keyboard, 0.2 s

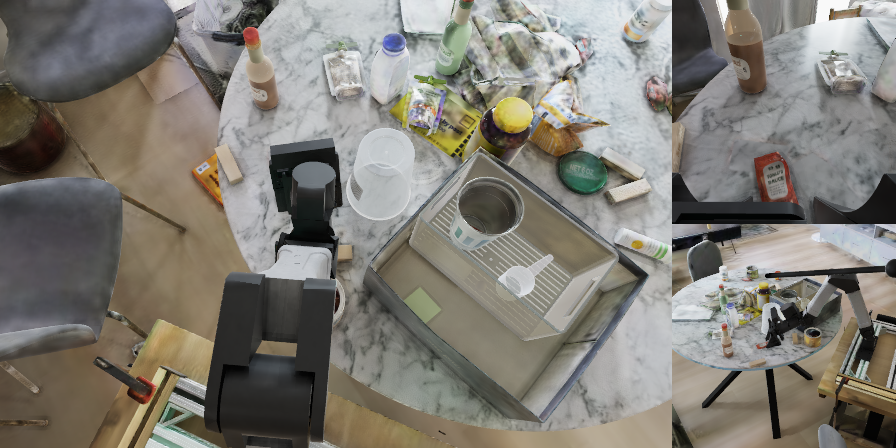R -50 738 356, -13 47 87, 99 0 15, 58. Camera 749, 0 94 35, 100 0 0

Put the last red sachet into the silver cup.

> w1 x1
